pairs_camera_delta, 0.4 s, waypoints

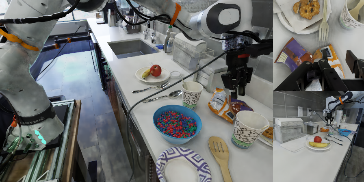R 381 12 573, 18 96 23, -91 25 -34, 38. Camera 469, -4 -84 -55

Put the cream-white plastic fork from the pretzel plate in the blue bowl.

position x=+28 y=+74 z=+13 rotation rx=-3.3 ry=+1.8 rz=-0.6 grip=+1
